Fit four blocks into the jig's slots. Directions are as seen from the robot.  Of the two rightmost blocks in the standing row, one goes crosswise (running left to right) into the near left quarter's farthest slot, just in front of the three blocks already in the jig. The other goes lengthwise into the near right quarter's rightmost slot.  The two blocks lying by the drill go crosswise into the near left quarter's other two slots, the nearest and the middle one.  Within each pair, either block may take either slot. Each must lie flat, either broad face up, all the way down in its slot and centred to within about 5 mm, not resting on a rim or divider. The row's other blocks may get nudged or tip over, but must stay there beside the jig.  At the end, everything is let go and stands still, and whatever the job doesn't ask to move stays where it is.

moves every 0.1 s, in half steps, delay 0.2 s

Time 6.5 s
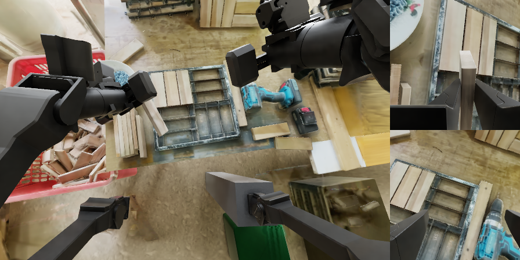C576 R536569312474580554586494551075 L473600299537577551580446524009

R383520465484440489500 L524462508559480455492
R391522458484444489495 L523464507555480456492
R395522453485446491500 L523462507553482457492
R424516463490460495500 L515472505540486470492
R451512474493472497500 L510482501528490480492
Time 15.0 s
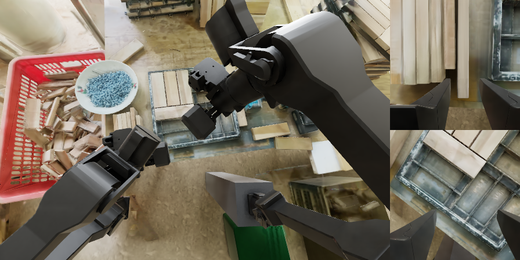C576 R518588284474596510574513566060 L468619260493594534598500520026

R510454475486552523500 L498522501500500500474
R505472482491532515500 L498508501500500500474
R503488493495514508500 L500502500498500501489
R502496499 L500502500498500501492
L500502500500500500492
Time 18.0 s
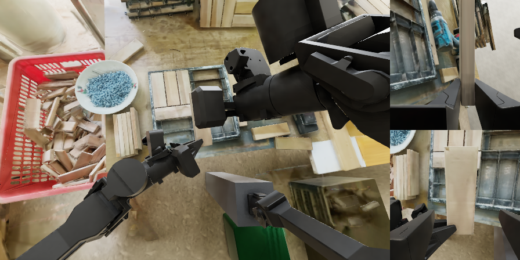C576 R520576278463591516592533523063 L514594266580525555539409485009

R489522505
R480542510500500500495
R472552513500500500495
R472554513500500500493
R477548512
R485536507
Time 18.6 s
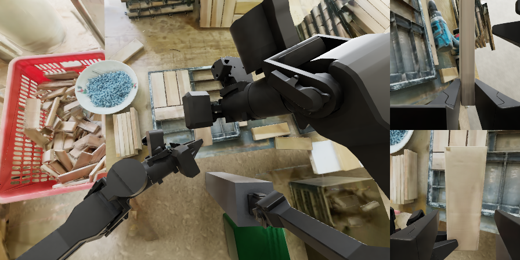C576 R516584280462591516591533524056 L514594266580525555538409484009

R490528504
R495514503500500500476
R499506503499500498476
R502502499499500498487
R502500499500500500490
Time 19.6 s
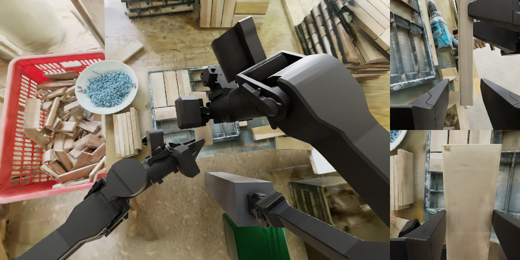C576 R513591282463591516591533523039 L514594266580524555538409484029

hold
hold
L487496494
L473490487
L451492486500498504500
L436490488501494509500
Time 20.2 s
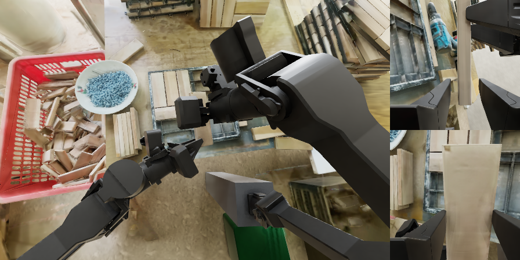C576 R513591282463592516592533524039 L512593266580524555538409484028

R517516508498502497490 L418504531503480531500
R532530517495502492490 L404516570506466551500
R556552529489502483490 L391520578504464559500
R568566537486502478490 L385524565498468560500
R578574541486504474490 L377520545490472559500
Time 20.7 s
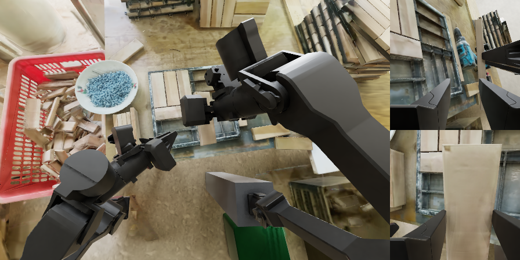C576 R517595284466593514593530522039 L493593273562540567561421490028

R578574541486504474490 L375518527484476557500
R574572539485502476490 L368516512476480555507
R571568538486502478490 L366516502470482554507
R552550526489502483490 L367510480463486547510
R535532518494502487490 L372508462458490543506
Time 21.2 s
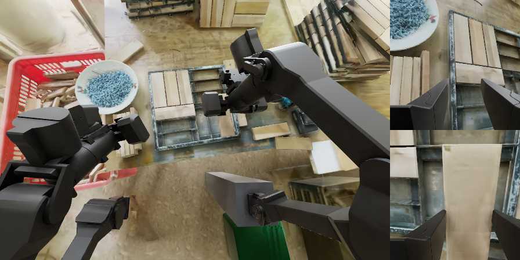C576 R536612293486599501598514517039 L462598281520570568591461513034

R517514508498500494490 L385502445456494532511
R507504503 L398498436454498524506
L429496448466498514506
L458496463476500508500
L482498483489500502500
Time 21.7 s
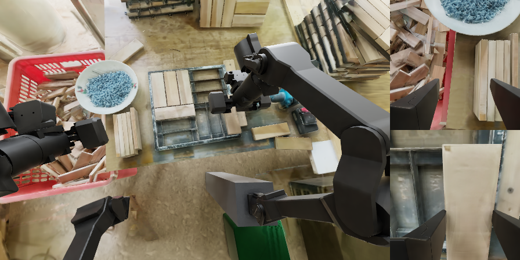C576 R542618296493600498598508516039 L434599270493592539597496526050

L492498495
hold
hold
hold
hold
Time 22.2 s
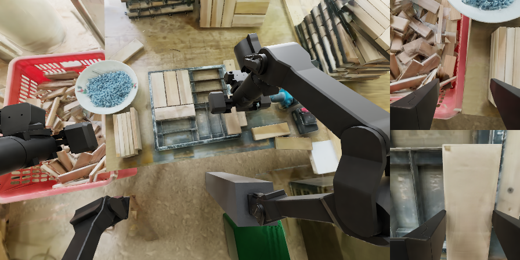C576 R542618296493600498598508516039 L430598266492594532597500526050

R500522500504500500490
R500544500510500501490
R499538498506500501490
R498518501
R499508503
R501512497
R502508499
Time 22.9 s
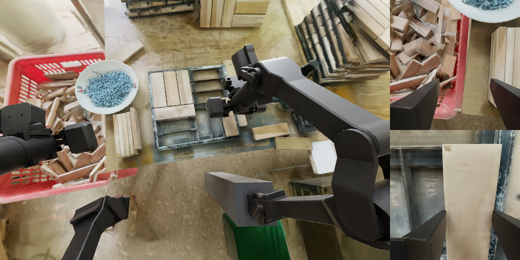C576 R542624296492600501598508517039 L430599266492594532597500526050

R504504495
R506502494
R507500496
R503502498500500493490
R499506498498502485490
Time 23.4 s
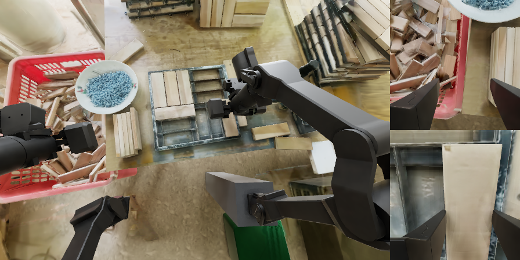C576 R542626295492600502598508516039 L430599266492594532597500526050

R498506501498502482490
R499506503498502482490
R500504500498500489518
R501500502500500496518
R501500502500500500513
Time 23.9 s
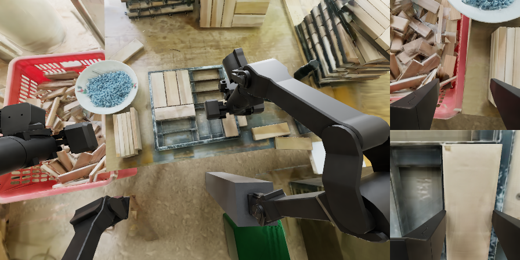C576 R542627295503600501599496516041 L430599266492594532597500526050

hold
hold
hold
hold
R500482500
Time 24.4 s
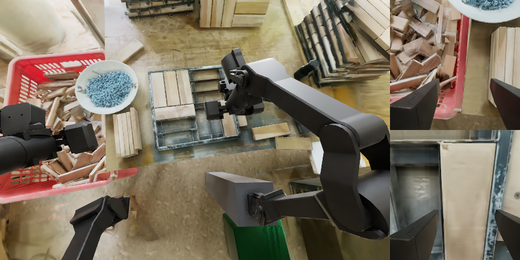C576 R543627295505600500599495516055 L430599266492594532597500526050

R499466498
R517448494502480499500
R535440488499460498500
R560448479499430498500
R576458471498412497500
R583476467498402497500
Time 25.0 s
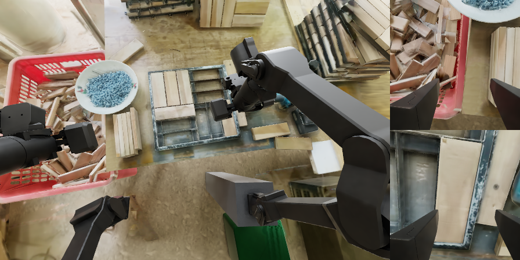C576 R547617294504600500594496534055 L430599266492594532597500526050

R583486467498402497500
R582500465498404497508
R581506468499402498508
R579514467499404498509
R577516468498408497500
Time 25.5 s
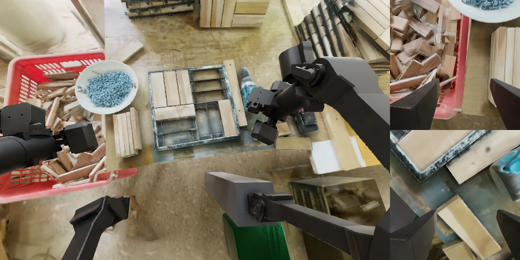C576 R567612285502600500538499593061 L430599266492594532597500526050

R556514476498434497505
R535510485499456498500
R516504495500480500500
R506500498
hold
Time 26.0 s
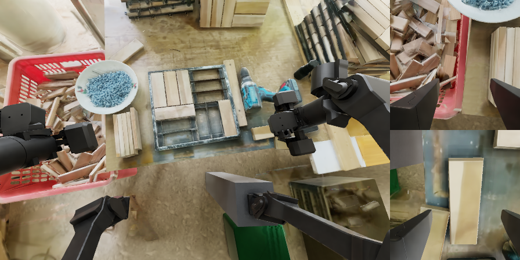C576 R581615279500600500480500598068 L430599266492594532597500526050

hold
hold
R499516503500502500496
R500530504
R500552507500504500486
R500566512500506500493
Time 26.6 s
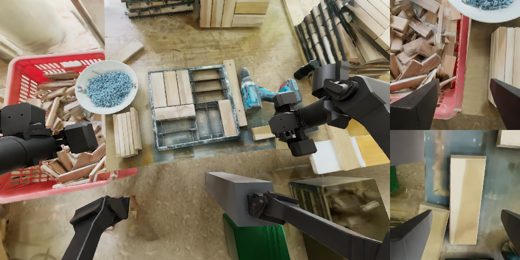C576 R581616280500600500479500598064 L430599266492594532597500526050

R500554507498504501495
R501532502500502500505
R500522500
R499522498
R500514500500500500476
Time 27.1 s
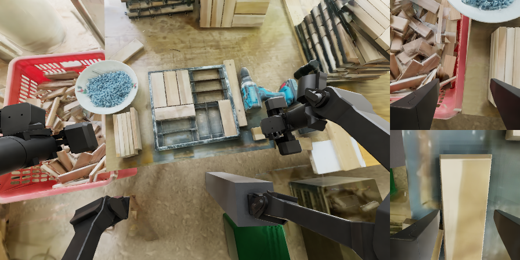C576 R581628281499600500482500598053 L430599266492594532597500526050

R499506498498498501476
R499500498498500501488
R500500500500500500490
R500500500500500500490
R500502500500500500490
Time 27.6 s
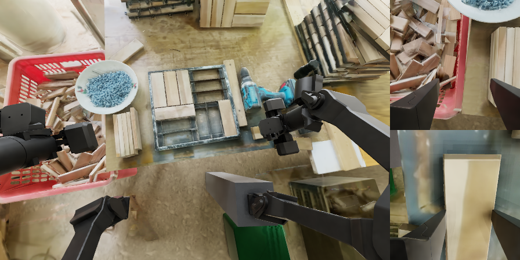C576 R581630281499600500482500598039 L430599266492594532597500526050

R500478500
R500456500
R492428503
R484412501
R440428502503500501490
R404452501507500503490
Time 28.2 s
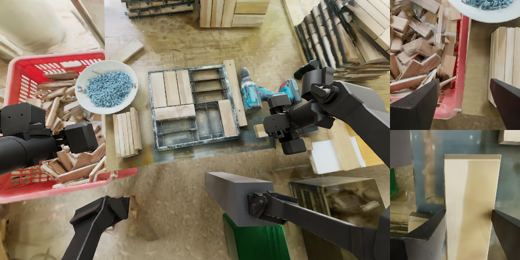C576 R580620281499600500481500598039 L430599266492594532597500526050

R370476504508500505490
R358484504509502504490
R351492504509502504490
R351498504509502504490
R352504506507502503490
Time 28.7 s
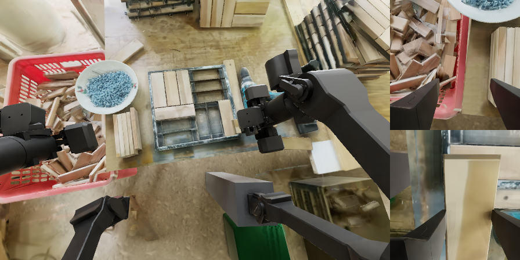C576 R553611282498600505482495598039 L430599266492594532597500526050

R351508504
R353514503504502502490
R351518504507502503490
R356518504507502503490
R361516505
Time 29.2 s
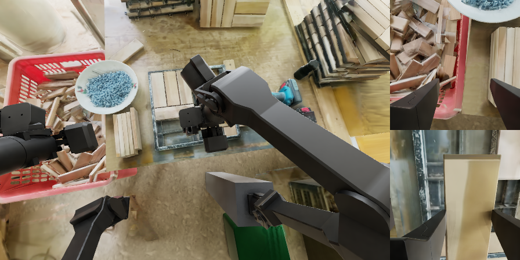C576 R516614283498599510482490598039 L430599266492594532597500526050

R399512505503500501490
R433506502
R473504503
R491500501
hold
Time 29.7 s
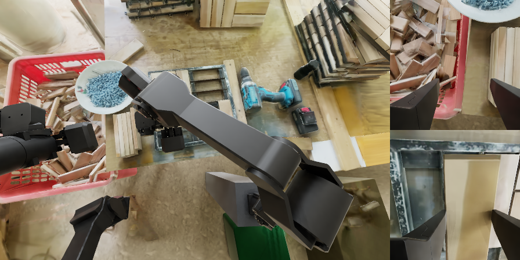C576 R491618284498599513482487597039 L430599266492594532597500526050

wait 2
R499522503503500501490
R501544502
R500540500
R500528500
R498520501
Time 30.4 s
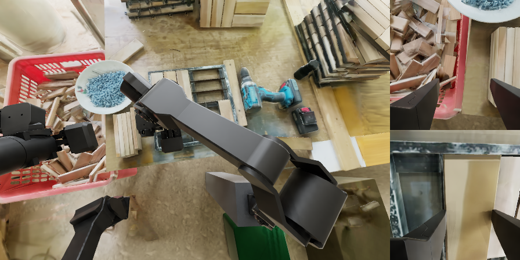C576 R491623285498599514483486597039 L430599266492594532597500526050

R498522501
R501512497
R500504496
R501500494
R501500494
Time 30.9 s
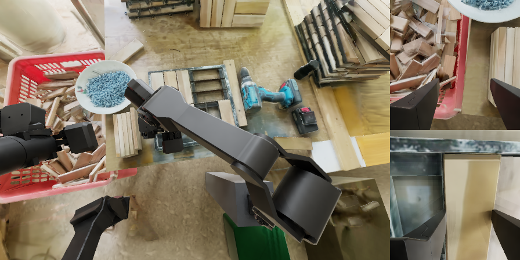C576 R491627284498599514482486597039 L430599266492594532597500526050

R501500497497500499490
R499502498492500498490
R498504501490500499490
R498504501490500499490
R500502500492500498518
